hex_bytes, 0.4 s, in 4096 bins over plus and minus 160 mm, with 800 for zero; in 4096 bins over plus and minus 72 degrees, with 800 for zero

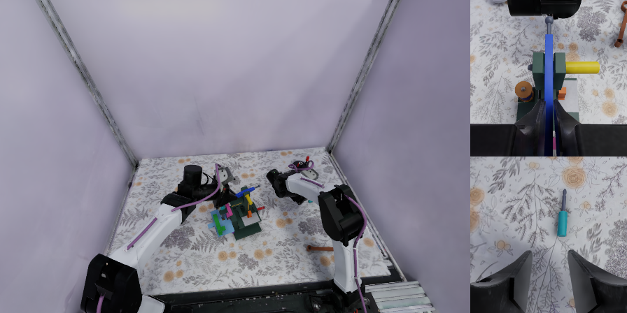R 302 806 533, 78 50 38, 46 -3 -89, 40. L -15 650 427, 88 33 33, 35 -2 -94, 8. Camera 879, -1 72 70, 100 2 0

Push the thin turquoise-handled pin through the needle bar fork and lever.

7377D18C87E785C83F8EE800800800800800800FFF
